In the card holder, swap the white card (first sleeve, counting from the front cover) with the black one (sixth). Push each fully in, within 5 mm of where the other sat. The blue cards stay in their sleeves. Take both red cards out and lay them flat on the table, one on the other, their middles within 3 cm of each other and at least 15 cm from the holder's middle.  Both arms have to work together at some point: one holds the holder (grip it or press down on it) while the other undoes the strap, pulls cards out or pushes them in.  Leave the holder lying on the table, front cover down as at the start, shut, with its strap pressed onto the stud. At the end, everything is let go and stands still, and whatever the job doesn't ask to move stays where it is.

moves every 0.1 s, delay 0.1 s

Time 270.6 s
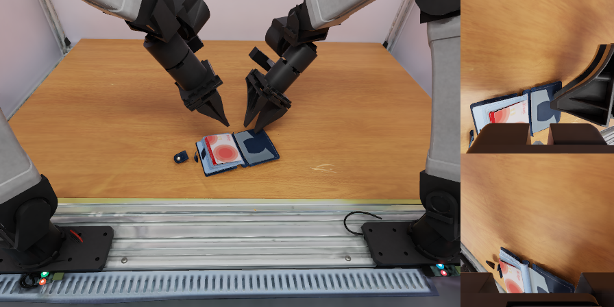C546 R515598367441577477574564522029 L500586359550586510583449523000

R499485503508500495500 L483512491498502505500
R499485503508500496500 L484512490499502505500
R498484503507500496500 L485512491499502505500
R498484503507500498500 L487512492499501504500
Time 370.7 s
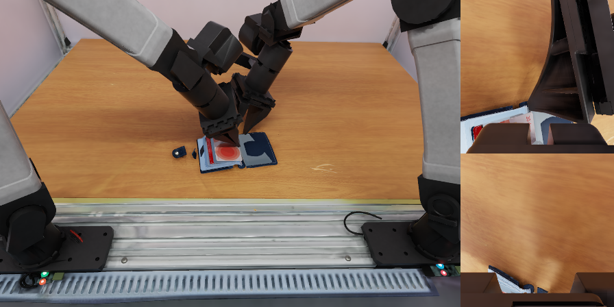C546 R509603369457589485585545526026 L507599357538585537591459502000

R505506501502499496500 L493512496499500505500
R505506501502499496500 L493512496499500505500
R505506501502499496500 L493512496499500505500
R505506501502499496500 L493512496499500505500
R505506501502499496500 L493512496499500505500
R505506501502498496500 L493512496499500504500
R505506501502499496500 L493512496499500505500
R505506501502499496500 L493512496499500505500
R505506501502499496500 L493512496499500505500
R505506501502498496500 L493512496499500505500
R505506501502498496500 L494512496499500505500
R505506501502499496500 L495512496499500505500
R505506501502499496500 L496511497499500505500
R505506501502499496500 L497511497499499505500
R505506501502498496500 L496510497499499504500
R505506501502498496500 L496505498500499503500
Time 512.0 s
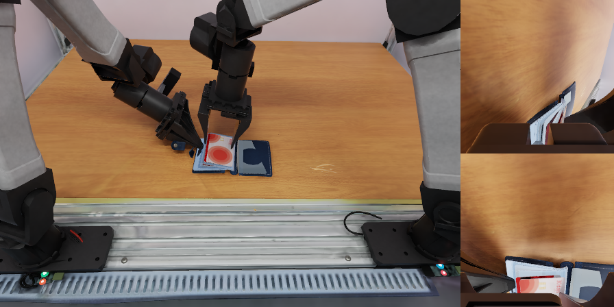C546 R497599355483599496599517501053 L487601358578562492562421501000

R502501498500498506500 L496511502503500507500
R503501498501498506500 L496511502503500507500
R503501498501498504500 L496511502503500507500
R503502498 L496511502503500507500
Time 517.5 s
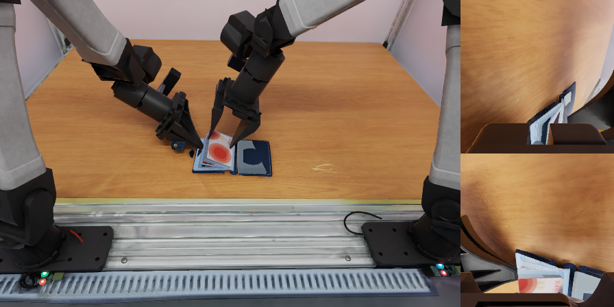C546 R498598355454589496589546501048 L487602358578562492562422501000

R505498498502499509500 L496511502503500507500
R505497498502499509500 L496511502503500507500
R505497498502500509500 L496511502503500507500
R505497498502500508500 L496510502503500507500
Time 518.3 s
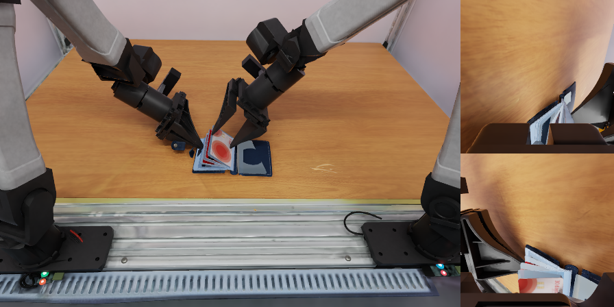C546 R499597355433574496574567501048 L487602358578562492562422501000

R505496498503501508500 L496511502503500507500
R505497498503501504500 L496510502503500507500
R504497498 L496511502503500507500
R503498499 L496511502503500507500
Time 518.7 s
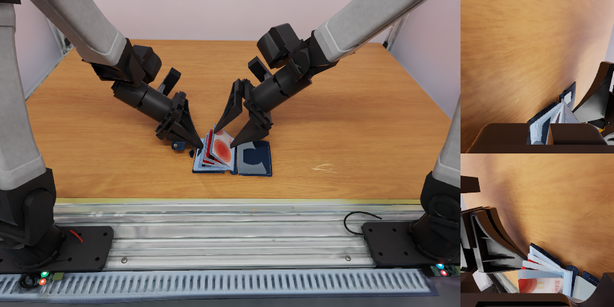C546 R499596355426567496567574502048 L487602358578562492562422501000

R503498499 L496511502503500507500
R503498499 L496510502503500507500
R503498499 L496511502503500507500
R503498499 L496511502503500507500
R503498499 L496510502503500507500
R503498499 L496511502503500507500
R503498499 L496511502503500507500
R503498499 L496511502503500507500
R503498499 L496510502503500507500
R503498499 L496511502503500507500
R505497499502501500500 L496511502503500507500
R506496498502501502500 L496511502503500507500
R508494498502501503500 L496511502503500507500
R509494498502501503500 L496511502503500507500
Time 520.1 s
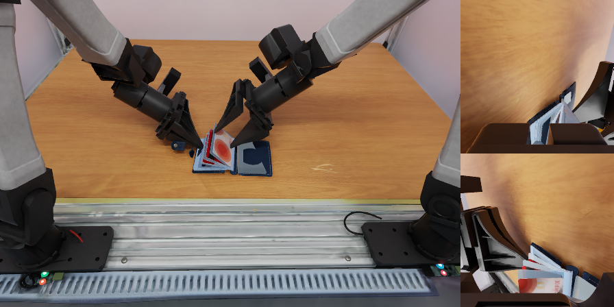C546 R500596355424565496565576502048 L487602358578562492562422501000

R510493498503501503500 L496511502503500507500
R510492497503501503500 L496511502503500507500
R511492497503501503500 L496511502503500507500
R511491497502501503500 L496511502503500507500
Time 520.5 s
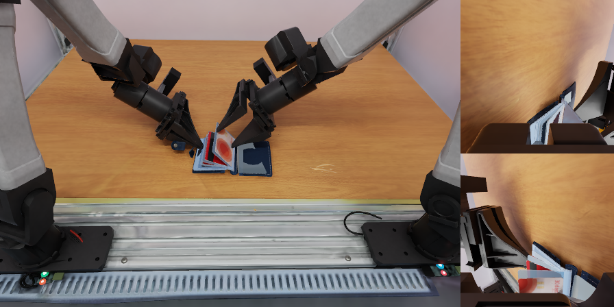C546 R501596355421561497561579502048 L487602358578562492562422501000

R510491497502501504500 L496511502503500507500
R509490497502501504500 L496511502503500507500
R508488497502500505500 L496510502503500507500
R507486498502500505500 L496511502503500507500
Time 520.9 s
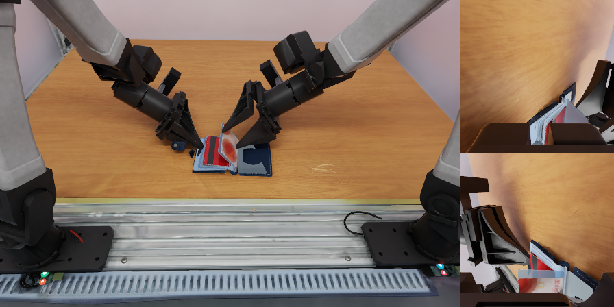C546 R503597355419559498559581502048 L487602358578562492562422501000

R504484498502500505500 L496511502503500507500
R501481498502499505500 L496511502503500507500
R499480499502499505500 L496510502503500507500
R499480499502499505500 L496510502503500507500
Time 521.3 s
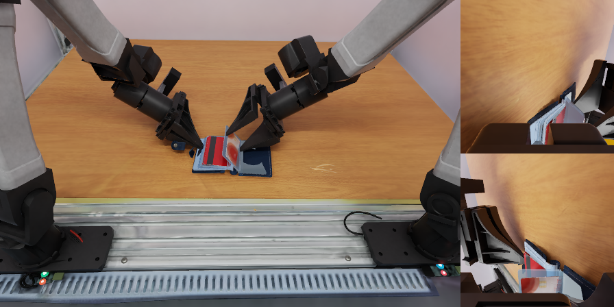C546 R505598354419559499559581501048 L487602358578562492562422501000

R499480499502499505500 L496511502503500507500
R499480499502499505500 L496510502503500507500
R498481499502499505500 L496510502503500507500
R498484499502499504500 L496510502503500507500
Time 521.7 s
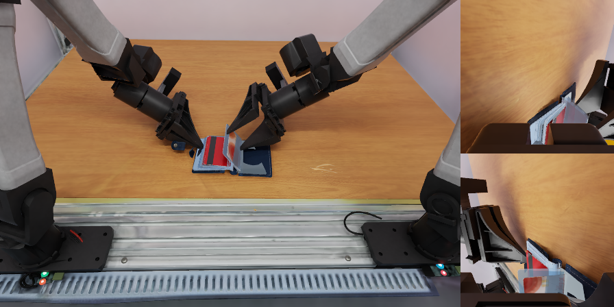C546 R505596354418557499557582501048 L487602358578562492562422501000

R499490499502499503500 L496510502503500507500
R499494499 L496510503503500507500
R499496499 L495511503503500507500
R498496500 L495510503503500507500
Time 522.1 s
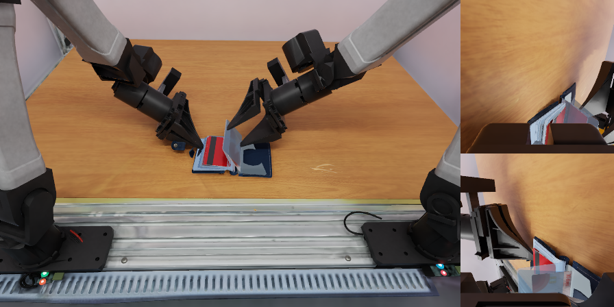C546 R505594354417556499556583502047 L487602358578562492562422501000

R498496500 L496510503503500507500
R498496500 L496510503503500507500
R498497501 L495510503503500507500
R499497501 L495510503503500507500
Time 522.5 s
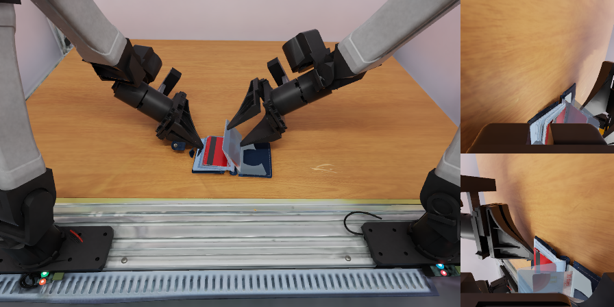C546 R505594354417556499556583502047 L487602358578562492562422501000

R499497501 L495510503503500507500
R499498501 L495510503503500507500
R499498501 L495510503503500507500
R499498501 L495511503503499507500
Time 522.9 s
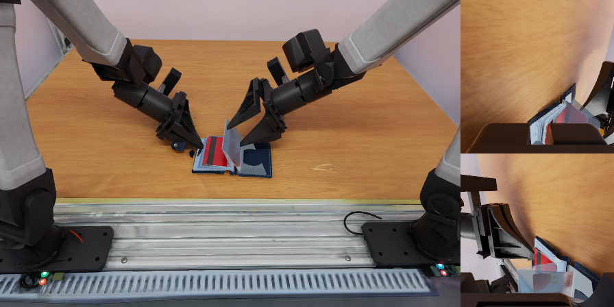C546 R505594354416555499555584503047 L488602358578562492562422501000

R499498501 L495511503503499507500
R500499501 L495511503503500507500
L495511503503500507500
L495511503503500507500
L495511503503499507500
R497501501500500499500 L495511503503499507500
R495502502500501498500 L495511503503500507500
R493503503501501497500 L495511503503500507500
R490505503501502496500 L495511503503499507500
R488505504501502495500 L495511503503499507500
R487505505501502495500 L495511503503499507500
R489505505500502492500 L495511503503499507500
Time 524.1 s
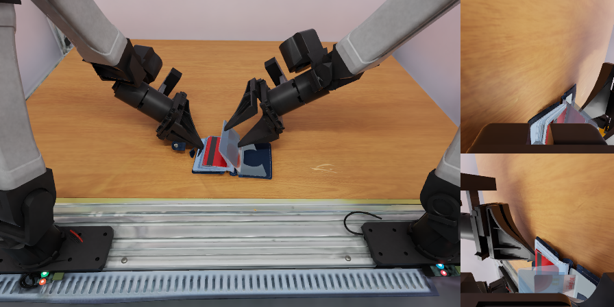C546 R504594353418557500557582503047 L488602358578562491562422501000

R490505506499501488500 L495511503503499507500
R491506506500501486500 L495511503503499507500
R491506506502501486500 L494510503503499507500
R491507506502500486500 L494510503503499507500
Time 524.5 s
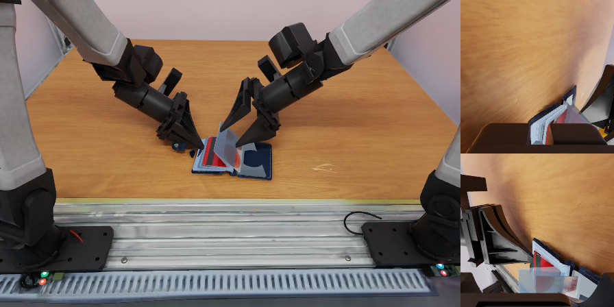C546 R502594353424566499566576501047 L488602357578562491562422501000

R492507507502500485500 L494510503503499507500
R492508507502499484500 L494510503503499507500
R491510507502499484500 L494510503503499507500
R490512507502498483500 L494510503503499507500
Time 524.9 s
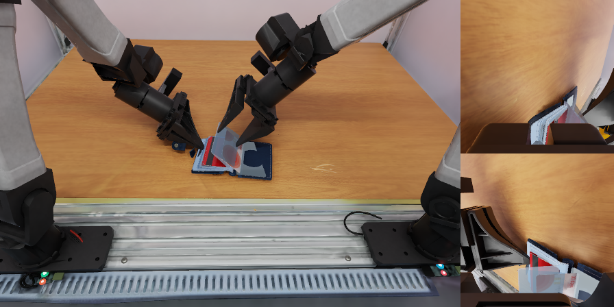C546 R502594353435576499576565499047 L488602357578562491562422501000

R491512507503498483500 L494511503503499507500
R492512507503498483500 L494511503503499507500
R492512507503498483500 L494511503503499507500
R492513507502498482500 L494511503503499507500
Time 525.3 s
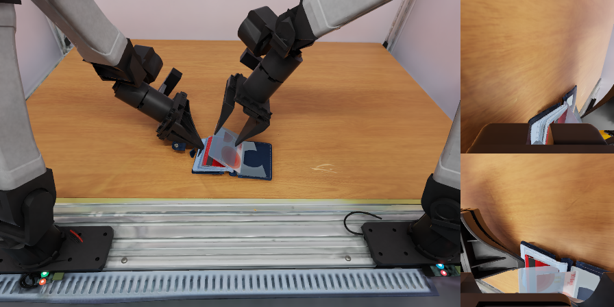C546 R501594353449586498586551499047 L488602357578562491562422501000

R492514507502498481500 L494510503503499507500
R493515506502498481500 L494510503503499507500
R493515506502499481500 L494510503503499507500
R494516506502499481500 L494510503503499507500
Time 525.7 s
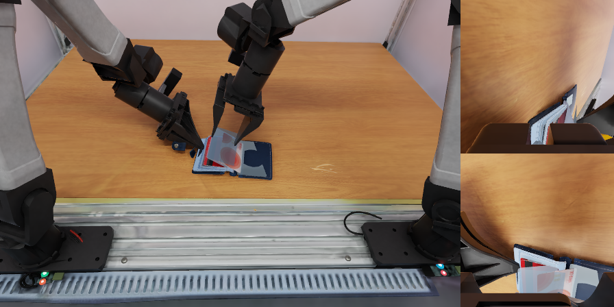C546 R500594353465594496594535500047 L488602357578562491562422501000

R494516506502499481500 L494510503503499507500
R495515506503499486500 L494510503503499506500
R496514505503499491500 L494510503503499506500
R497513504502499494500 L495510503502499506500
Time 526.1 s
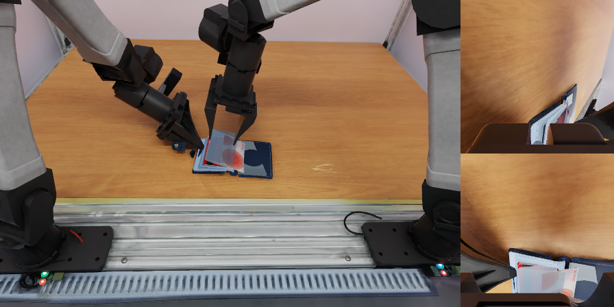C546 R499595354478598496598522501047 L488602358578562492563422501000

R497512504501499494500 L495510503502499506500
R497512504501499495500 L495510503503499506500
R497512504501499495500 L495510503502499506500
R498510503501500496500 L495509503502499506500
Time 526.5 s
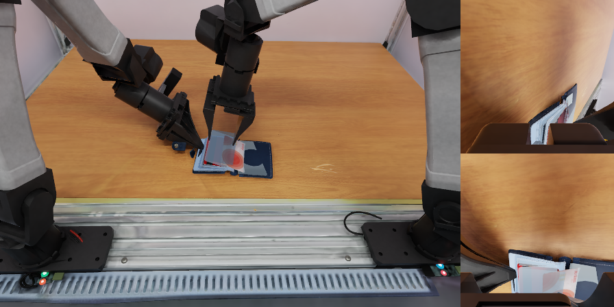C546 R499596354480598496598520502047 L488602358578562492563422501000

R500507503502500497500 L495509503502499506500
R501504503 L495509503502499506500
R501503502 L495509503502499506500
R501502502 L495509503502499506500
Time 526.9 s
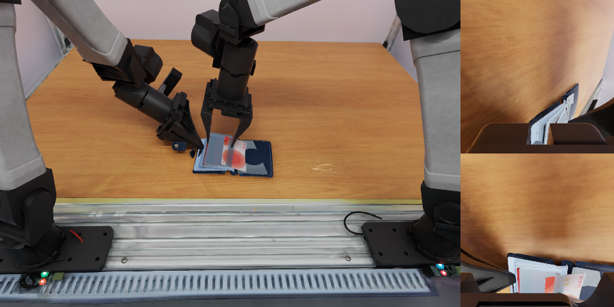C546 R498598354483598497598518502047 L488602358578563492563422501000

R502502502 L495509503502499506500
R502501502 L495509503502499506500
R501501501 L495509503502499506500
R501501501 L495509503502499506500
R501501501 L495509503502499506500
L495509503502499506500
L495509502502499506500
L495509503502499506500
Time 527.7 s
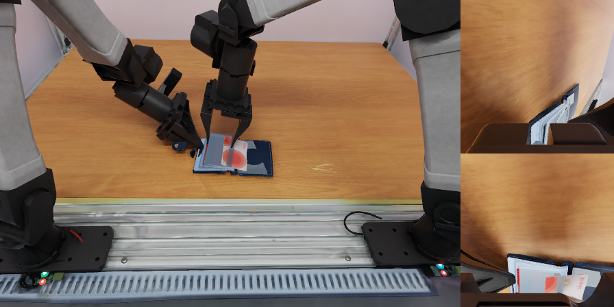C546 R498598354483599498599517503044 L488602358577563492563422501000

L495509502502500506500
L495509502502500505500
L495509502502500505500
L496509502502500505500
